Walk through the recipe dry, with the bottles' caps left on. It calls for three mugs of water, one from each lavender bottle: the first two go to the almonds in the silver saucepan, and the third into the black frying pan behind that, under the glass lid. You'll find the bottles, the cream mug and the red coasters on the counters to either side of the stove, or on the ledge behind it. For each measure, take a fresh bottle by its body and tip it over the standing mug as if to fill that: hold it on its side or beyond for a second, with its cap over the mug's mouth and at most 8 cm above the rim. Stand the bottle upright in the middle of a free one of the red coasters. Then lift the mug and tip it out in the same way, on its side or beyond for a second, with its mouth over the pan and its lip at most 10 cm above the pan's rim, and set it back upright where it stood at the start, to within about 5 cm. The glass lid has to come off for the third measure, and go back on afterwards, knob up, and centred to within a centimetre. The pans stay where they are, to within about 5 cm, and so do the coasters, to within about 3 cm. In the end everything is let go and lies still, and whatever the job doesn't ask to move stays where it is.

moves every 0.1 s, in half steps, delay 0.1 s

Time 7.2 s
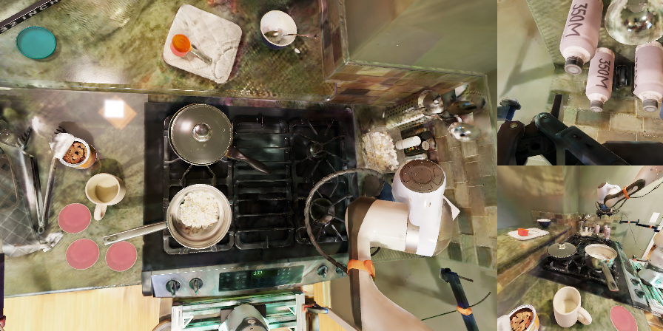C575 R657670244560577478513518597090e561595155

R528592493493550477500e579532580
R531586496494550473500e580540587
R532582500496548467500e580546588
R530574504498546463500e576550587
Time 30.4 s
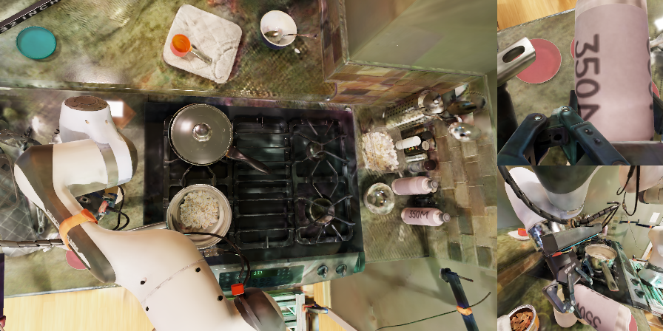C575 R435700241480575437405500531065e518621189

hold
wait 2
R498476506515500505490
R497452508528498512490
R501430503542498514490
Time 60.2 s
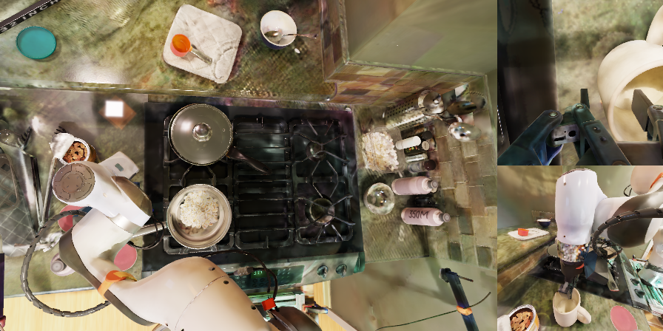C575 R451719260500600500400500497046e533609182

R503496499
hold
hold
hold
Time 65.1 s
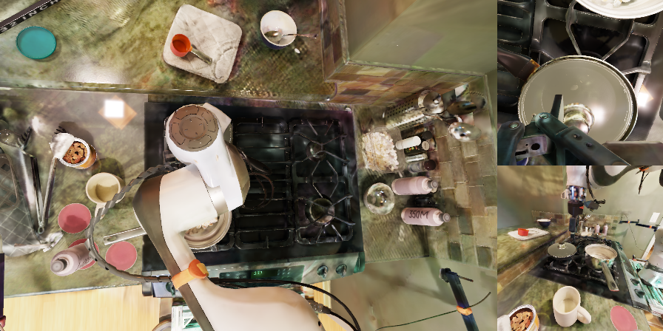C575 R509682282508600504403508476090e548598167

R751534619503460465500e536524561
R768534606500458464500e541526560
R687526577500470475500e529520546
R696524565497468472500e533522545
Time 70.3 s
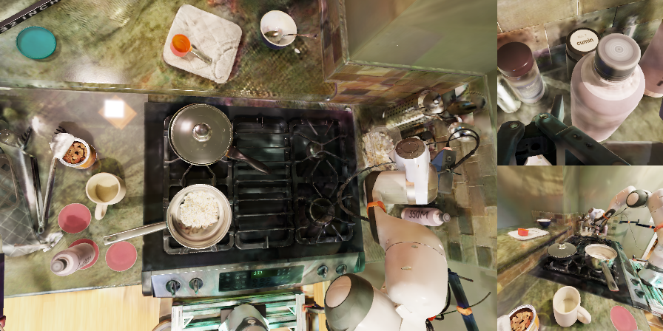C575 R708705266573564478472499404090e593623191

R527512501
R525512500
R525512500
R522510499
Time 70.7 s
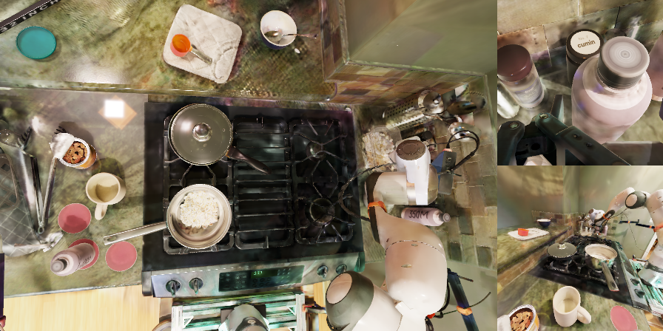C575 R711707266573564478471499404090e594625192

R519506500
R515502501
R512498502
R510498501
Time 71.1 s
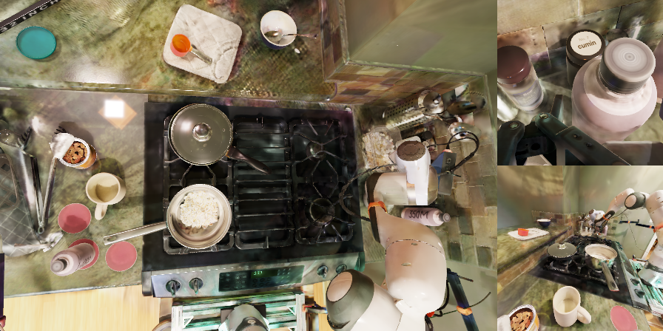C575 R712708266573564478471500404090e595626192

R510498501
R508500501
R506502502499498502460
R504502501499498502460
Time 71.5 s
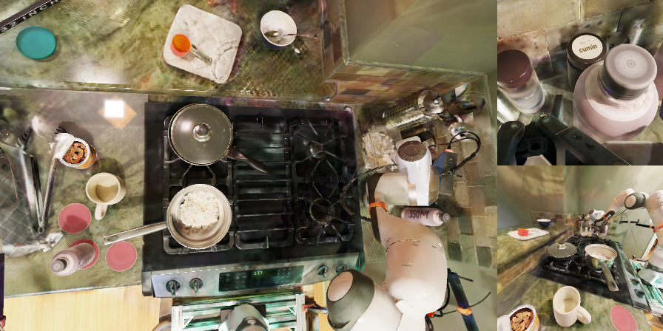C575 R713708266574564478471500404088e595626192

R499502502499498502460
R497502501499498502460
R495500502499498502460
R496500501501500503460
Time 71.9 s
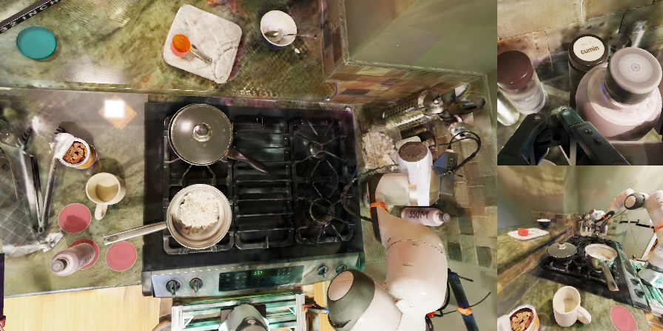C575 R714708266574564478472499404065e596627192

R496500501502500501460
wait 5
R497502497
R497502497
R498502495
R498502495
R498502495
R498502495
R498502495
R497502497
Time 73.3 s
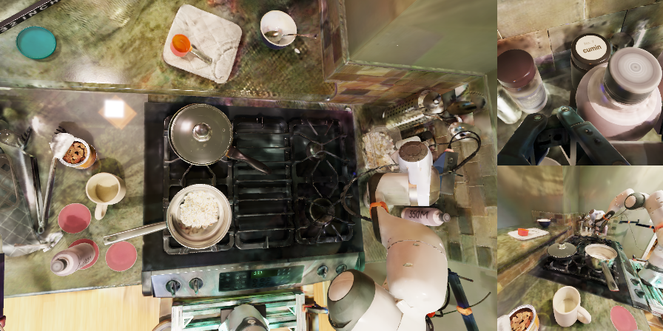C575 R713708266574564479473500404065e596626192

R497502497
R497502497
hold
hold
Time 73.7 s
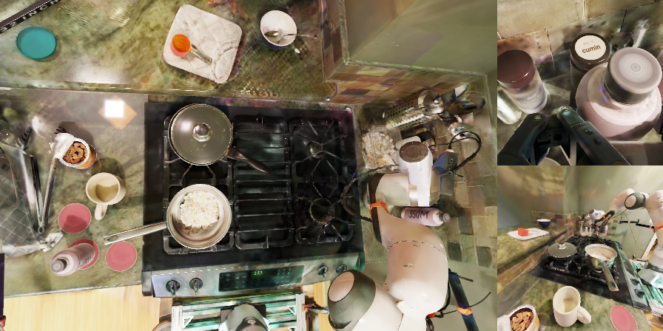C575 R713708266574564479473500404065e596626192

hold
hold
R500472500
R501444498
R489404496496500499490
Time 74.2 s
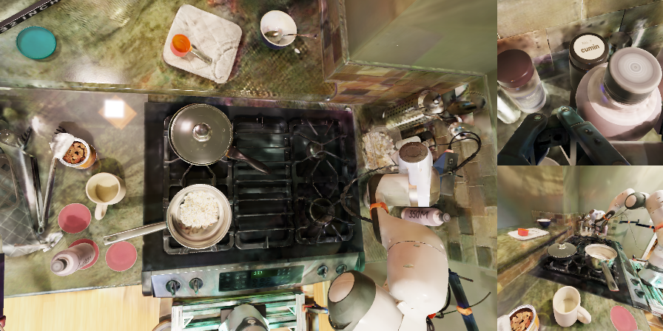C575 R713707266574564479473501404065e595625191

R477370492
R451352494492502499490
R429348497491504501490
R408358503491504501490
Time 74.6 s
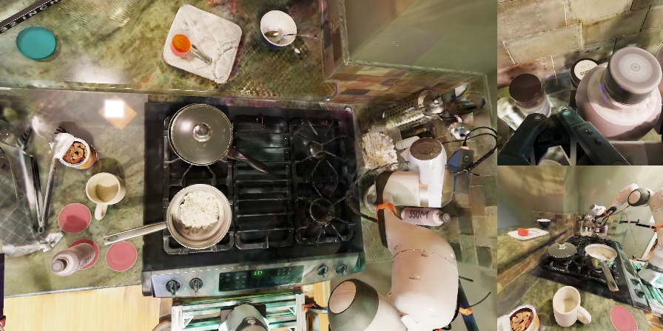C575 R710689266575562479472501404065e591619188

R399368506493504502490
R396376507493504502490
R397380505493502502490
R397382505493502502490
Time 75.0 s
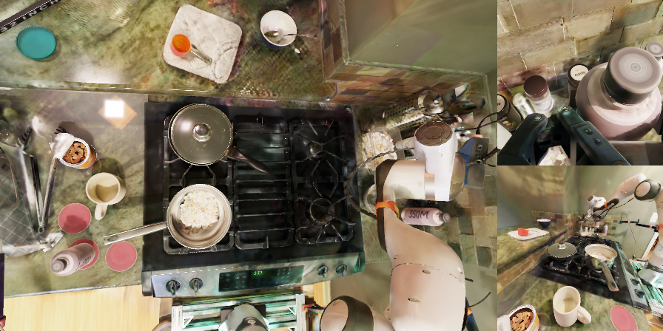C575 R698673268576561477471500404065e584613184

R395382504493502502490
R426416500494502504490
R454448497496502505490
R483478494496502505490
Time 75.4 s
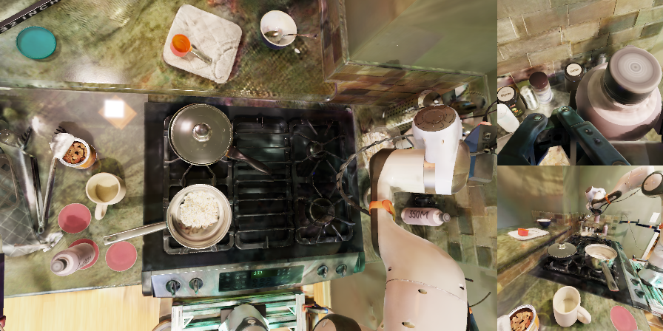C575 R684657270577559476470499405065e577608181

R498492493496502505490
R500496494496502505490
R501492496
R501490498
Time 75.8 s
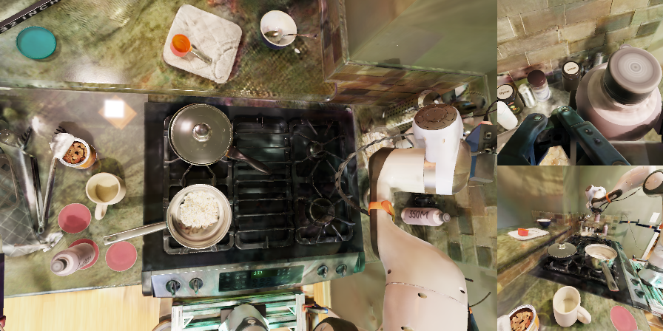C575 R682657269576560475470498405065e576607181

R501488503
R502488505
R502492505
R502498505
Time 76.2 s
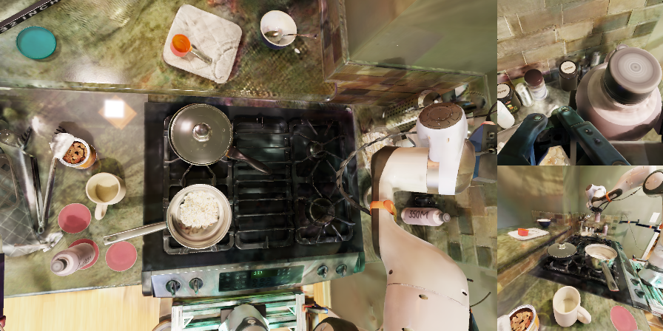C575 R682656269575561474469497405065e576607181

R502502505
R502506505
R502506505
R503504503
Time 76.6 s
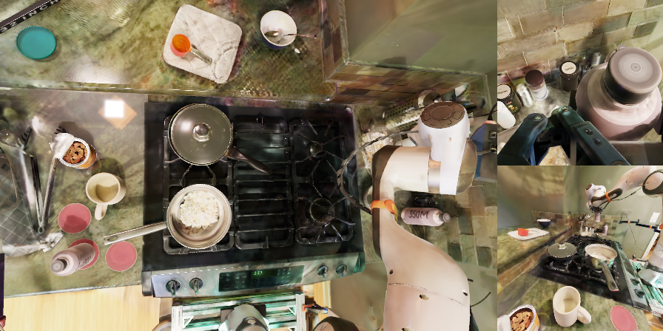C575 R682655269575561474469497405065e577607181

hold
hold
hold
R492498506e496498499
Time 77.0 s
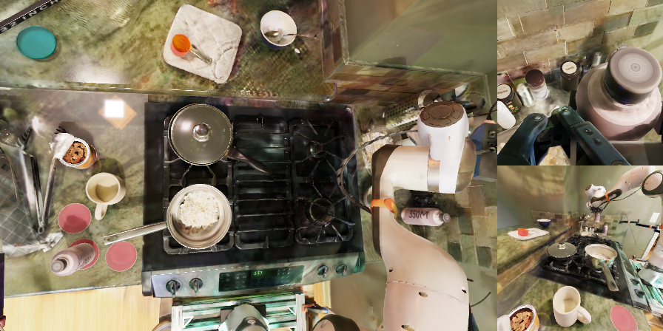C575 R683656269575561474469497405065e577608182

R469498521500496500490e490498503
R436500546501492503490e480500508
R395502572502488505490e468500514
R353500596502484507490e455500521
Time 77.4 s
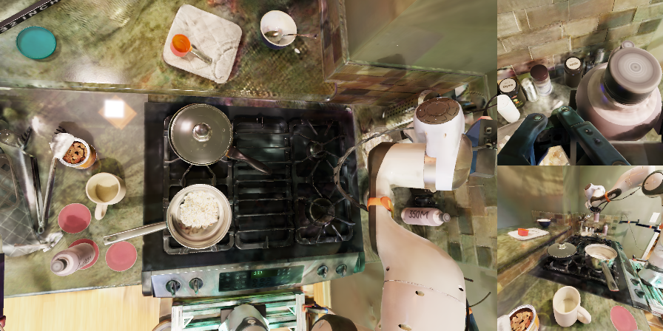C575 R676656275575562477473497404065e574608183

R315500610504482508490e442502522
R280498617503478510490e432502525
R249500615504476512490e423504522
R222500608504474512490e415504520
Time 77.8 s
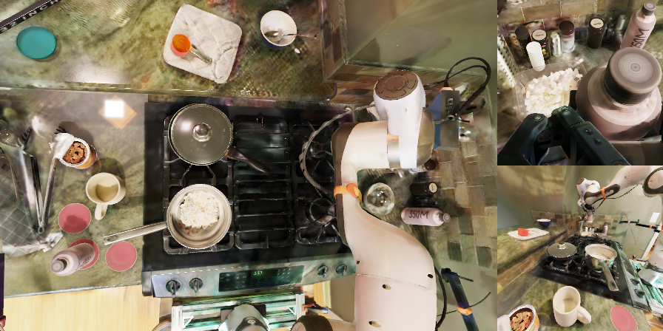C575 R649656290574566486483497401065e567608185

R303500568504484508490e440504514
R288498557501482509490e437504510
R264500546501480511490e430504506
R208500540501474515490e413506500
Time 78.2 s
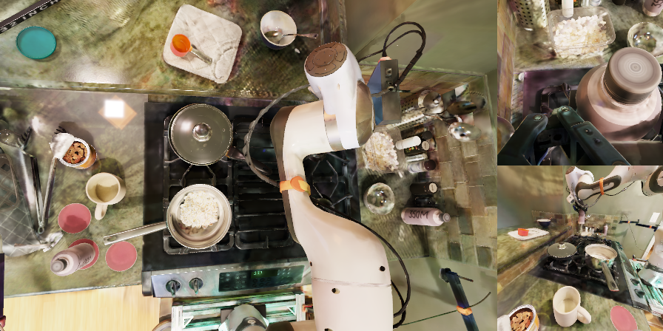C575 R606656304570571497499497400065e554608187

R276498525501480509490e433504498
R257496506499478510490e427504492
R245496487498476512490e425504485
R206496465497472514490e415504477
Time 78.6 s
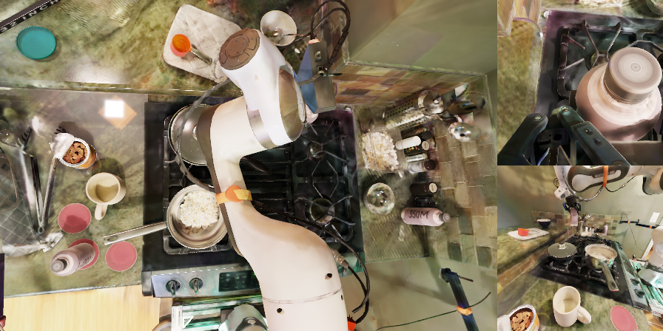C575 R568656307565575505512496401065e543609186

R283494468497480508490e437504481
R278494450497478508490e436504476
R282496434495478509490e438504470
R264496411494474511490e434504463
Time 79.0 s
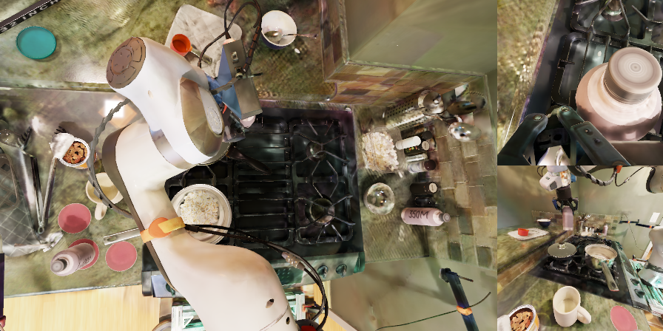C575 R527655300559580512528494404065e532609182

R258492392492472510490e433504456
R277490386493474508490e438502453
R315490391496478507490e448502459
R360494408496484505490e461502466
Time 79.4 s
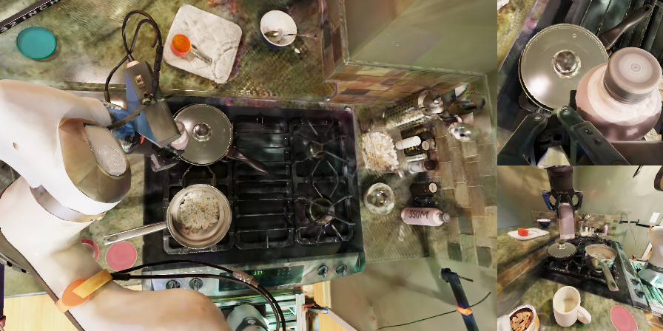C575 R489654283552584518545491411065e522609176

R403496431496490505490e473502474
R447498459e482502485
R480500485e491502495
hold
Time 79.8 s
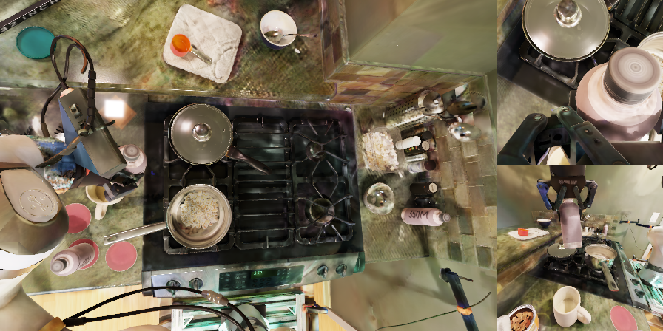C575 R471653271548585520552490415065e517609171

R509502505
R509502505
R505500504
hold
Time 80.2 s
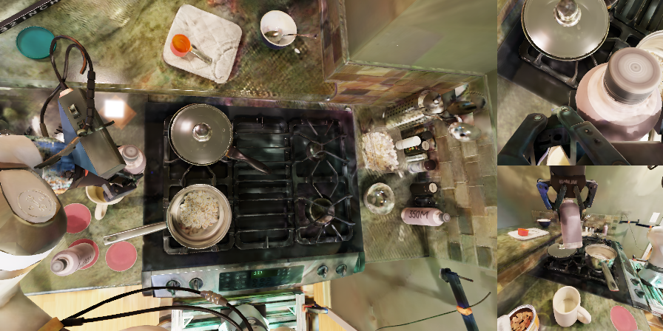C575 R472653271548585519552490415065e517610171

hold
hold
hold
hold
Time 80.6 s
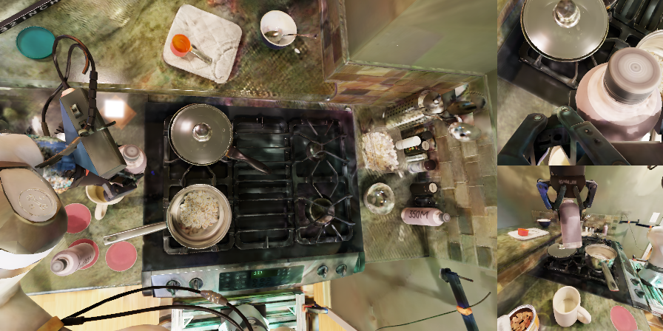C575 R472653271548585519551491414065e517610171

hold
R478518490494498511490
R454538480488498521490
R446544478487496527490
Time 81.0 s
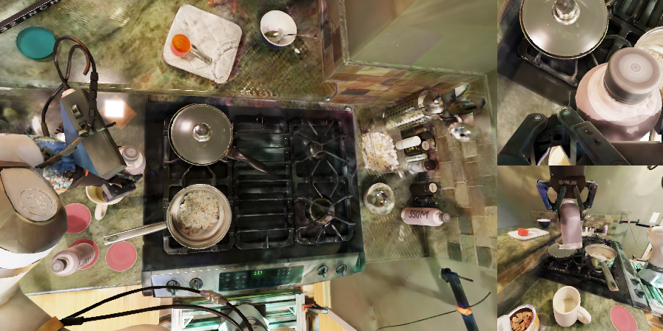C575 R470655269545588516550490414065e517610172

R438554479485496533490
R434560477483496537490
R447554482485498531490
R448558480484498535490
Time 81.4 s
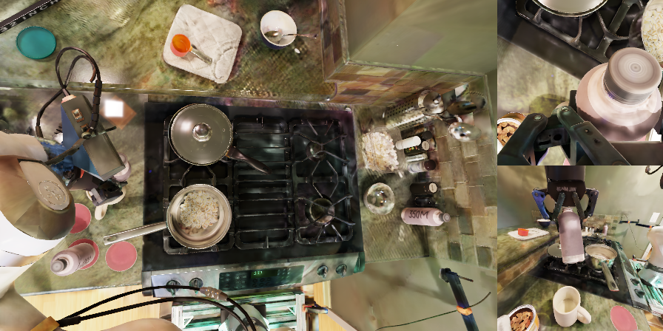C575 R461661266532594509552491415065e517610173

R443562476480498540490
R440568471476498545490
R441568469475496549490
R445566469475496549490
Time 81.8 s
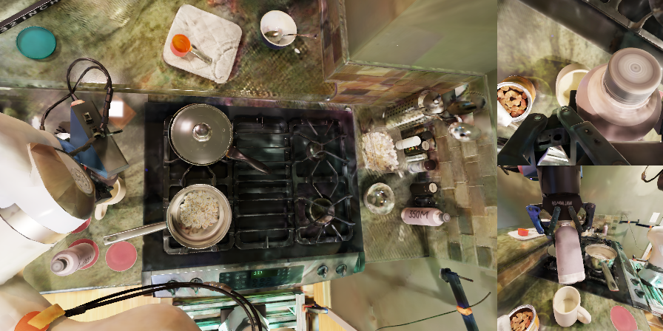C575 R451670264513599498552491415065e519610175

R448564465475496549490
R453560463476496551490
R456558462476498551490
R462554462476498551490
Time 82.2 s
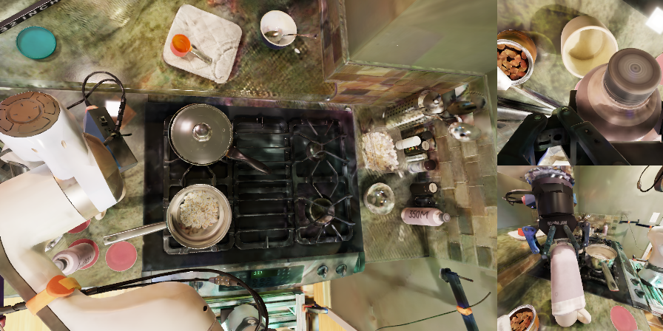C575 R441680261489598484554492416065e521610177

R467552461477498549490
R471550462479500550490
R470552464479500550490
R474552466482502547490
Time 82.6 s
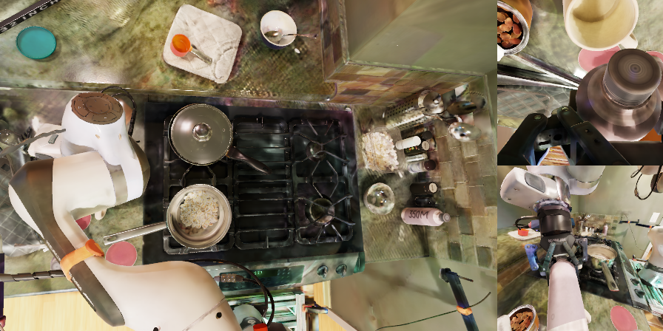C575 R434688258464588470554494416065e524610179

R479548469486502542490
R482544473488502536490
R491532478494500523490
R494528481498500518490
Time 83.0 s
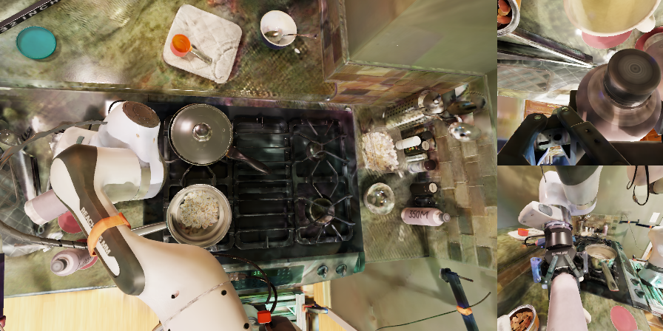C575 R430694255447575462554496416065e525611182

R493522483499500516490
R493522483499502516490
R495524484499502516490
R497528484499502516490
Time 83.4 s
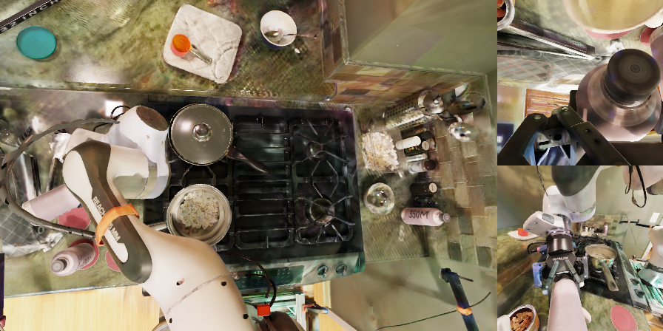C575 R428696254440569460553497415065e525612183

R497528484499500515490
R499526485500500513490
R500522487501500509490
R504516489502500505490
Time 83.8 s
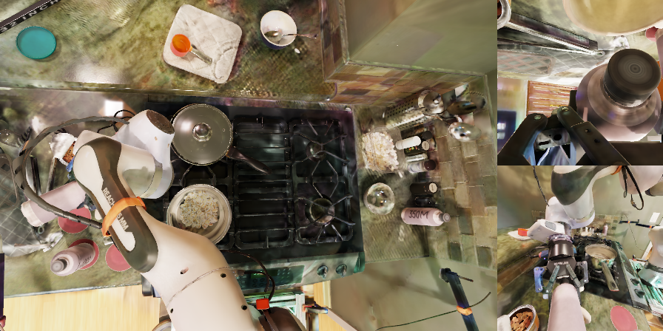C575 R427698253435564458553498415065e525613184

R506512489
R506508487
R506508487
R506508487
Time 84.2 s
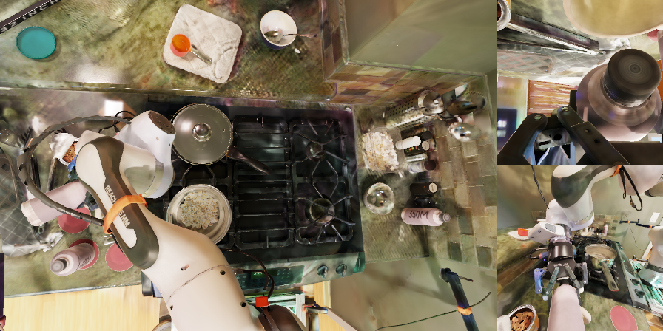C575 R427699253435563458553498415065e525613185

R506506487
R508502490
R507496492
R506494496
